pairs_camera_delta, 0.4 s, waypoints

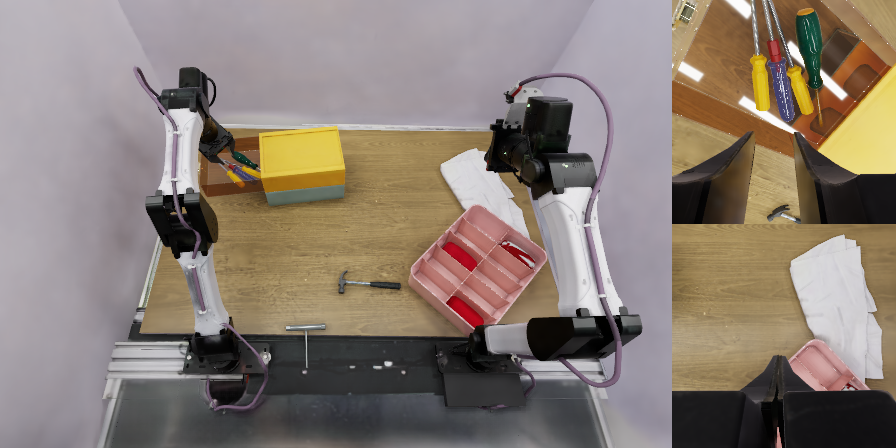R 333 -151 801, -4 -42 91, 100 -3 3, 0. L -295 -182 975, -8 13 99, 71 -69 15, 29. Camera 961, 1 -49 -87

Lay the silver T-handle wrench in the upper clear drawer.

R: position x=-7 y=-1 z=+4 rotation rx=+0.0 ry=-0.3 rz=-0.4 | L: position x=+49 y=+50 z=-58 rotation rx=+3.0 ry=+9.9 rz=+23.2 grip=-1
